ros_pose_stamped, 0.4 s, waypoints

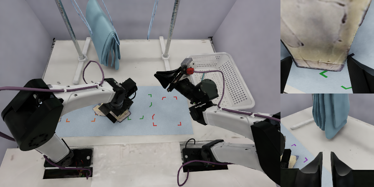R 322 -88 211, 63 77 13, 78 -63 -7, 12. L 208 87 18, 10 15 -98, 76 -64 -1, 85. Camera -10 7 692, 44 -3 -90, -1 -100 3
right_pose: {position: {x: 0.3221, y: -0.0880, z: 0.2113}, orientation: {x: -0.606, y: -0.261, z: -0.668, w: 0.344}}
right_gripper: {position: 0.0121}
left_pose: {position: {x: 0.2075, y: 0.0866, z: 0.0177}, orientation: {x: -0.903, y: -0.419, z: -0.078, w: 0.044}}
left_gripper: {position: 0.0847}

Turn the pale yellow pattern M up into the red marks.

right_pose: {position: {x: 0.3221, y: -0.0881, z: 0.2121}, orientation: {x: -0.609, y: -0.259, z: -0.667, w: 0.342}}
right_gripper: {position: 0.0124}
left_pose: {position: {x: 0.2062, y: 0.0873, z: 0.0557}, orientation: {x: -0.905, y: -0.415, z: -0.076, w: 0.050}}
left_gripper: {position: 0.0445}
